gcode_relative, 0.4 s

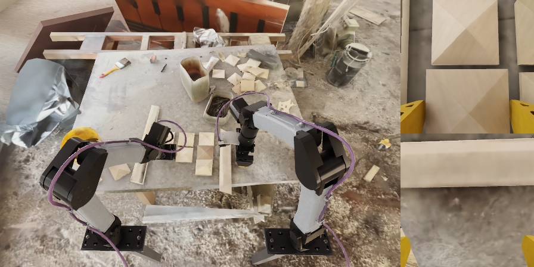R 311 -142 73, -1 6 -100, 100 -6 -2, 93. L 338 178 30, 51 -3 -86, -5 -100 1, 68. Camera -121 -6 843, 56 3 -83, 2 -100 -2

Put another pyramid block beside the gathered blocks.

T1 G91 G1 X0.0 Y0.0 Z0.0 A0.0 B0.0 C0.0 S92.9
T2 G91 G1 X0.6 Y-0.4 Z-1.0 A0.0 B-0.1 C0.0 S54.9
